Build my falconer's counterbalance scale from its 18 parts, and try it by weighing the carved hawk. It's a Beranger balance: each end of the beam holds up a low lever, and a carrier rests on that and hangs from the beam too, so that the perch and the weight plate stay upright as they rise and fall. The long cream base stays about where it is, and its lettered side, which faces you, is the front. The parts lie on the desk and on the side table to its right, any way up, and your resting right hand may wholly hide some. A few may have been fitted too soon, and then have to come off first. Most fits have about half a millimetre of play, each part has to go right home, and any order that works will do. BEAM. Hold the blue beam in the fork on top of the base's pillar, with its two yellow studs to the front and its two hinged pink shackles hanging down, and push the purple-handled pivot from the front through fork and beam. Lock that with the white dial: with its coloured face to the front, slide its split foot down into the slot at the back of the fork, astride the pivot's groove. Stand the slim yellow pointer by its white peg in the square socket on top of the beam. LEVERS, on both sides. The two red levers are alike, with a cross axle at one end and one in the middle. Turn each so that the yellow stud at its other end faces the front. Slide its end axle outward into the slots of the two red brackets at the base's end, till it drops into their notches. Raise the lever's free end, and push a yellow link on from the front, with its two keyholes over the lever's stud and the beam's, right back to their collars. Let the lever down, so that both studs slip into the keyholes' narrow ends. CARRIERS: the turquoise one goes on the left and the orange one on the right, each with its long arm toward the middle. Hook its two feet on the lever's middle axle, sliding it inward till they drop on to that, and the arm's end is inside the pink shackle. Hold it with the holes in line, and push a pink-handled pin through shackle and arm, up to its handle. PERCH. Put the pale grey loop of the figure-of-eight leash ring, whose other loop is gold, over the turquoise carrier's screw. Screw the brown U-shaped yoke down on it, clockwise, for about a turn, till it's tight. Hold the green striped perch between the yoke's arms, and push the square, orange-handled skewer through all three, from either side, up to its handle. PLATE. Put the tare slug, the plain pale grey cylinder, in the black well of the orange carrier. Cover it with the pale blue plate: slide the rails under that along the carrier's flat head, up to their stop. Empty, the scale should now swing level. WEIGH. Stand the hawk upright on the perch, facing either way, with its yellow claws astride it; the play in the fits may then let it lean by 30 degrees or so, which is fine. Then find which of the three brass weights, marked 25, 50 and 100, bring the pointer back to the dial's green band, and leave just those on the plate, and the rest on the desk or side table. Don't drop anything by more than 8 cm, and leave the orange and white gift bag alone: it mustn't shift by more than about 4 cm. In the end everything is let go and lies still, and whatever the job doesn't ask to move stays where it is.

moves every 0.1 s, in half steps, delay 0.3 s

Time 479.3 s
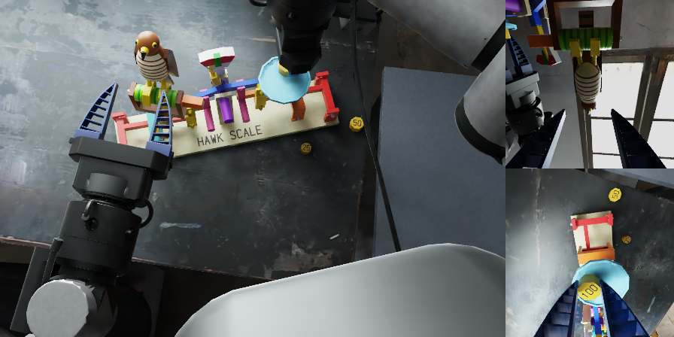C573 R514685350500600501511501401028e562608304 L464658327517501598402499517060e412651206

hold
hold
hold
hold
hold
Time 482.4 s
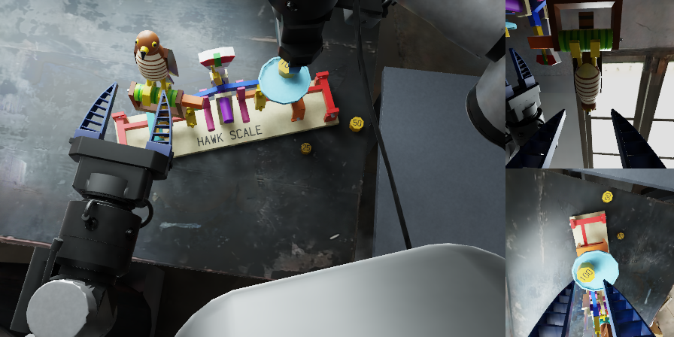C573 R515677348501600502505502400036e565605305 L464658327517501598402499517060e412651206

R514492469514522502500e547516490
R515488467513522504500e548516488
R515486467515522507500e549514486
R514484469515522507500e547512486
R514486471514518509500e540510486
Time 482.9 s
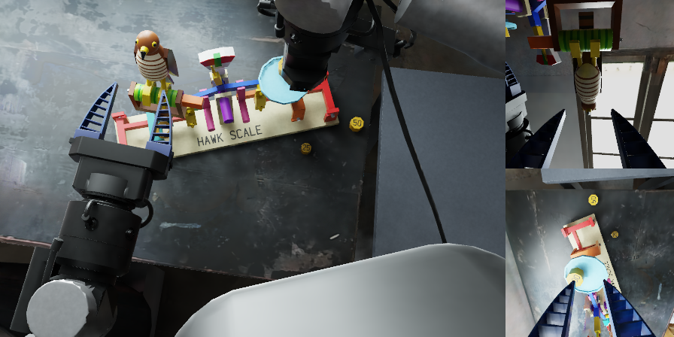C573 R518675342501599512485512402036e576608303 L464658327517501598402499517060e412651206

R512486477512514508500e536508486
R511490480509510505500e526504490
R506494487505506504500e515502494
R504498495e507502498
hold
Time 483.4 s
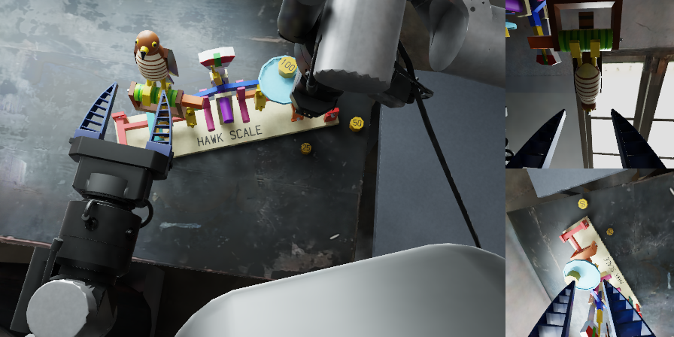C573 R521671335497597524467522408036e586610300 L464658327517501598402499517060e412651206

hold
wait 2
R500518500496510501500e494512498
R501564498484534505500e485538495
R502616486470560509500e477566486
R509648471464574507500e474580477
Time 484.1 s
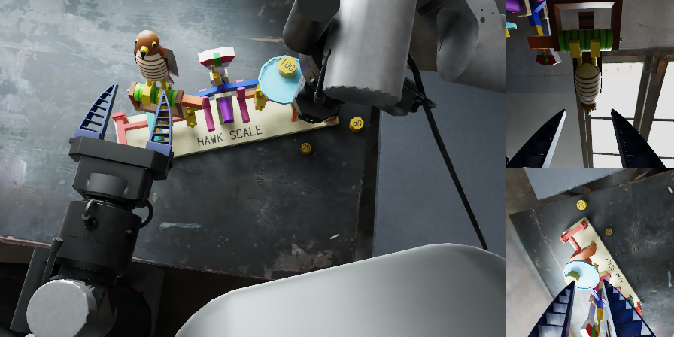C573 R522671334497597525464522410036e587612299 L464658327517501598402499517060e412651206

R515644461466570502500e475576473
R514604464477546499500e481554479
R506548481490520499500e493524489
R502512494
hold
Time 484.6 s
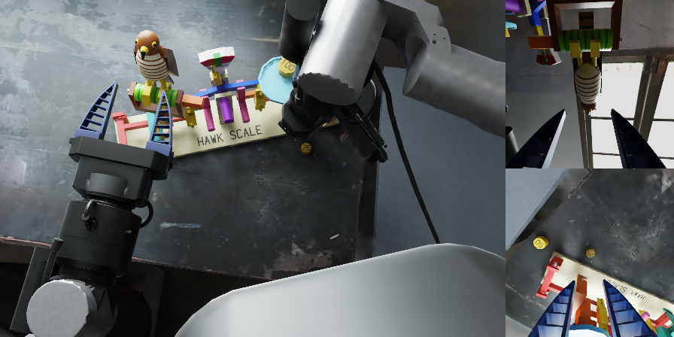C573 R523698329499600503422501438036e582625296 L464658327517501598402499517060e412651206

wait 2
R498514499500500500494
R498526499500500500494
R501532498
R501532498
R501532498
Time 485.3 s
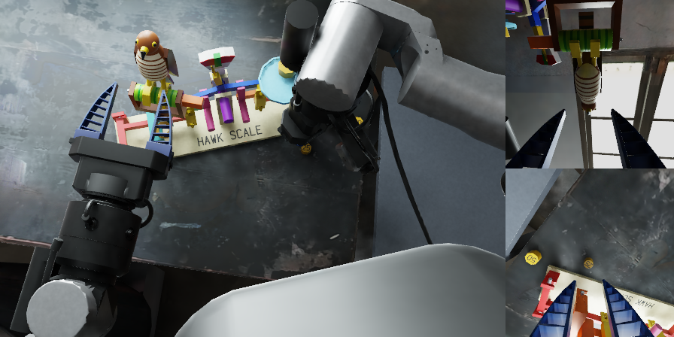C573 R524703328500600501418500442033e582629294 L464658327517501598402499517060e412651206

R501534498
R501534496
R501532496
R501530496
R501526498
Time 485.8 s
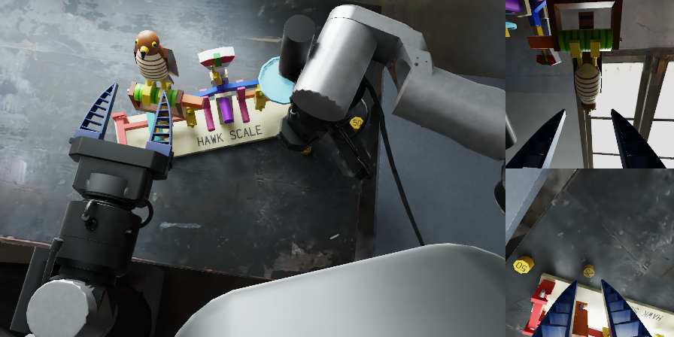C573 R524711328500600501418500442031e580631293 L464658327517501598402499517060e412651206

R501522498
R501518498
R501514498
R501510498
R501506498
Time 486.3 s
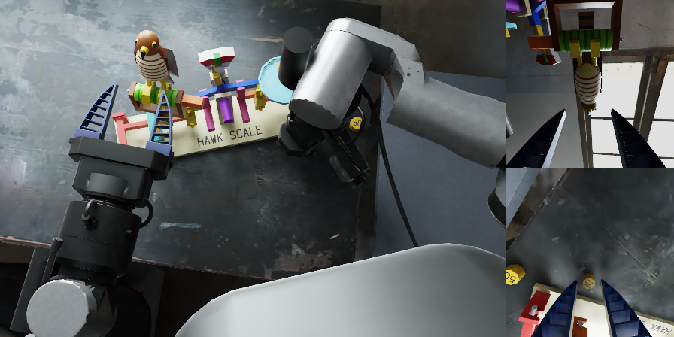C573 R524717328500600500418500442031e579633292 L464658327517501598402499517060e412651206

hold
R500502500498498499469
R500502500498498499469
R498500499500500500483
R498500499500500500484
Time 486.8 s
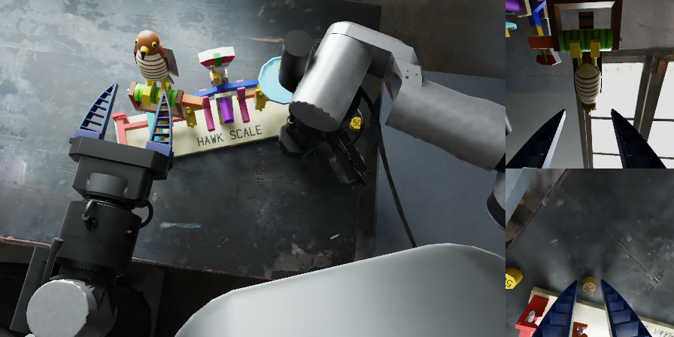C573 R524718328500600500418500442031e579634291 L464658327517501598402499517060e412651206

R498500499500500500485
R500500500500500500485
R500490500
R500480500
R499458502
R501440504
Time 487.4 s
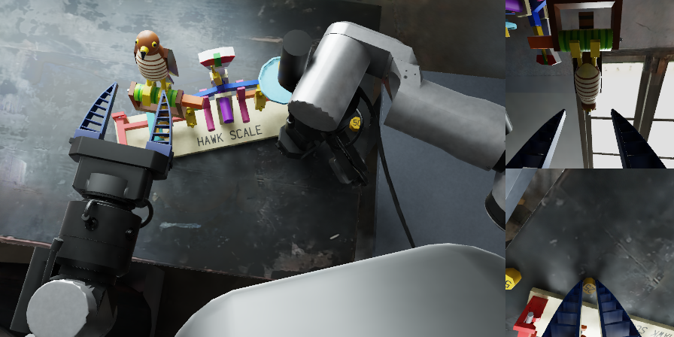C573 R524718328500600500419500442016e579634291 L464658327517501598402499517060e412651206

R498432506
R499434504
R499460504e508474513
R498484506e506482508
R501498503
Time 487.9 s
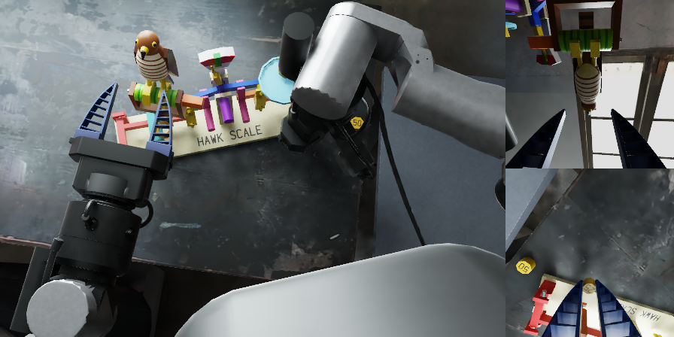C573 R524707327500600499419500442016e581630293 L464658327517501598402499517060e412651206

hold
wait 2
R500458500
R500420500
R498396508
R498396508
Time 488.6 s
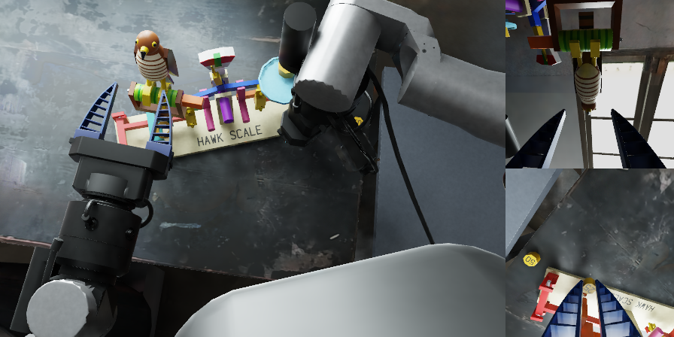C573 R524703328500600500419500442016e582627295 L464658327517501598402499517060e412651206

R498396506e509424524
R498398506e509414524
R503398511
R502398507
R498436506
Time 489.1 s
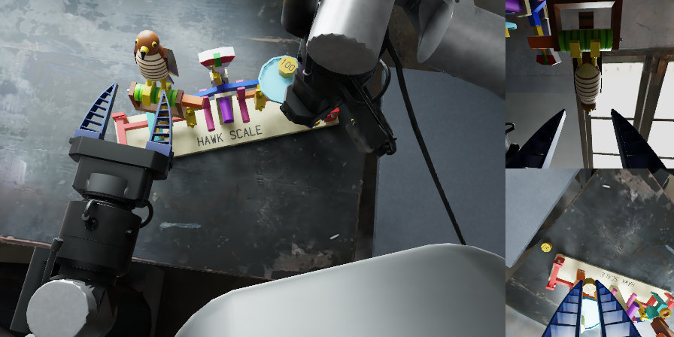C573 R524679327499600498418499442016e583614300 L464658327517501598402499517060e412651206

R498476506e503474503
Re504484501
hold
hold
hold
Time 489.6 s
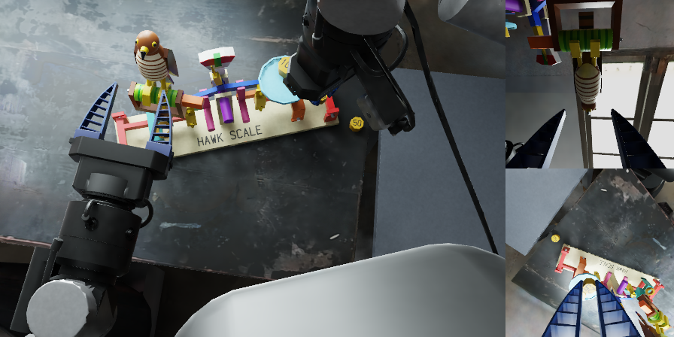C573 R524663328500600500419500442016e583603302 L464658327517501598402499517060e412651206

hold
R494508504500496500490e496502501
R479530520499488502490e480510504
R462556538497478503490e461520509
R457574547497474501490e449526509
R465580550500472500490e446526505
R476572543503474499490e454522504
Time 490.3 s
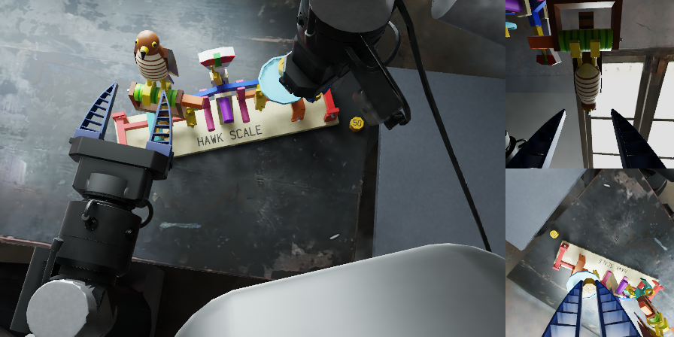C573 R521667331499600499423499436016e581604303 L464658327517501598402499517060e412651206

R488550530503486497490e468514502
R496520511e485506501
R499504504
hold
hold
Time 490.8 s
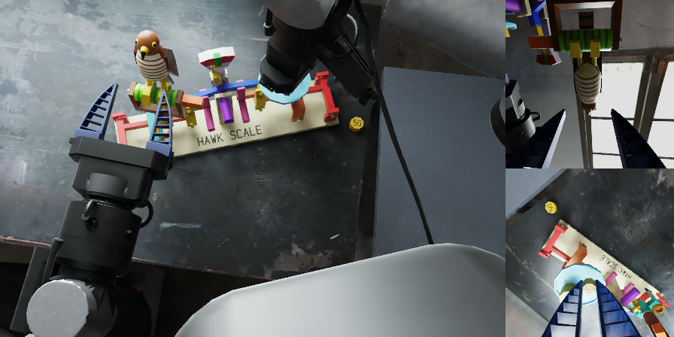C573 R515683340499600500437499422016e571609304 L464658327517501598402499517060e412651206

hold
R499506502
R499512502
R498514499
R501516498
R501512498
R500510500
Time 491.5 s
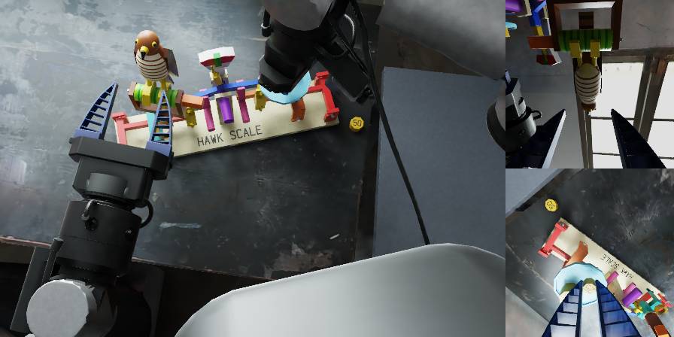C573 R514683341499600501437500422016e570609304 L464658327517501598402499517060e412651206

R500510500
R503512499
R503512499
R500508500
R500504500
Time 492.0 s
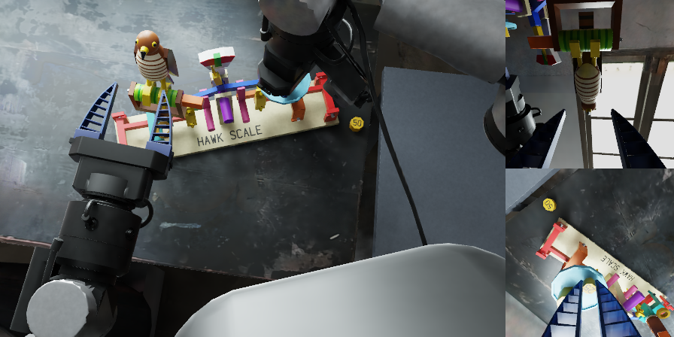C573 R514686341499600501437500422016e570610304 L464658327517501598402499517060e412651206

hold
hold
hold
R500502500500500500514
R500502500500500500509
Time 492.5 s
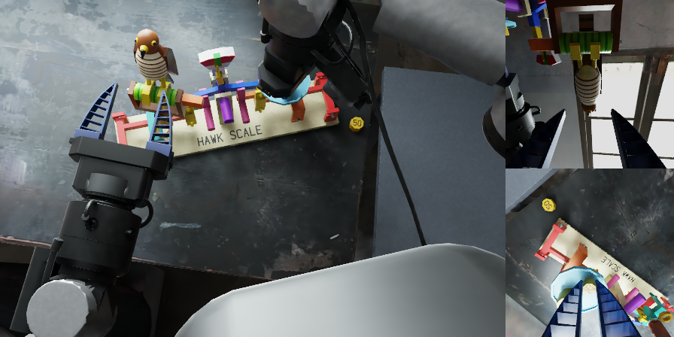C573 R514687341499600500437500422016e570611303 L464658327517501598402499517060e412651206

R503500499500500500507
R501500498
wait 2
R500492500
R500484500
R500472500
R497466501
R497460501
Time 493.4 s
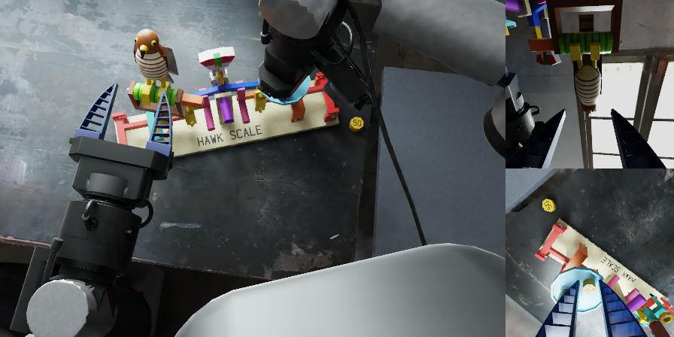C573 R514687341500600500437500422025e570611303 L464658327517501598402499517060e412651206

R497456501
R497468501
R497486501e501484503
hold
hold
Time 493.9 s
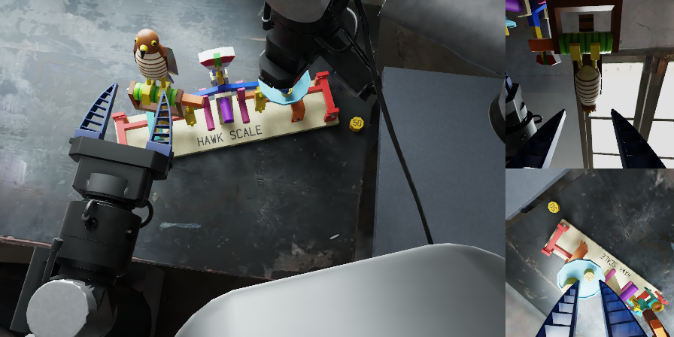C573 R514679341500600500437500422025e571607304 L464658327517501598402499517060e412651206

hold
hold
R512486489 L492490491
R526476479 L483480482
R533472475 L476476477
R531474474 L476478477
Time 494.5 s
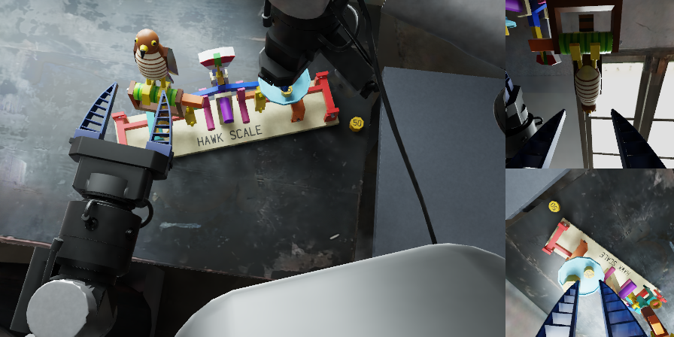C573 R515678340499600500437500422025e572605304 L464657327518501598402499518060e412651205

R531472474 L476478477
R531472474e540466492 L476476477
R533472475e540462492 L476476477
R535472478 L478476476
R519484485 L486488485
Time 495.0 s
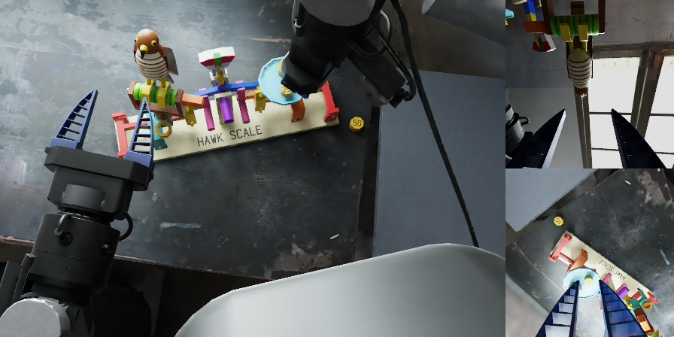C573 R522671334499600500437500422025e581602303 L459651322518501598402498518060e406645201

R506494496 L495498496
R501500498 L498500499
hold
hold
hold
